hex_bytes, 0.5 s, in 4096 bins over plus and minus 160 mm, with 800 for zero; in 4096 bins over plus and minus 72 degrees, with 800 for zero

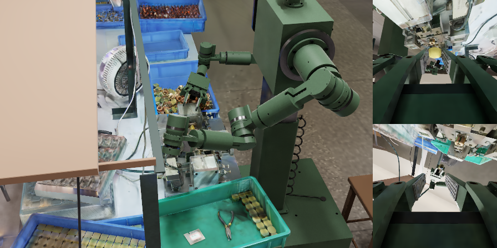R 19 1132 1554, -18 -6 -98, 93 32 -19, 44. L 6 1132 1340, 15 56 81, -99 3 16, 29. Camera 1346, 0 62 78, 100 0 0

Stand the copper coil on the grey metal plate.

7FB80480E800800800751B096AD577856A7C89DBD7
